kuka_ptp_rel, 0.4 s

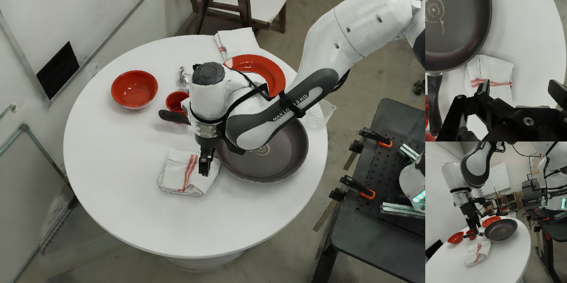R joints 11 27 14 -109 -5 136 12, 569 267 196, -3 5 -100, -26 96 6, 88. Camera 303 766 1192, 24 -48 -84, -89 -46 0

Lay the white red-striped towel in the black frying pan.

PTP_REL {A1 1.77, A2 8.59, A3 -1.92, A4 8.40, A5 -2.90, A6 0.18, A7 -0.78}
